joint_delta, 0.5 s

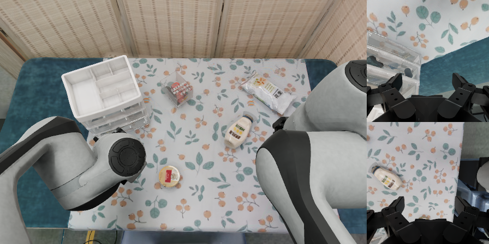R joints -1 -40 -1 -154 0 112 45, 323 -257 306, -3 1 -100, -100 2 3, 85. L joints 9 -19 -26 -160 47 147 26, 408 212 185, 33 44 -83, -80 60 0, 85. Camera 180 -33 863, 41 0 -91, -4 -100 -1

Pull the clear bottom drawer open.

L588699486582881611370500
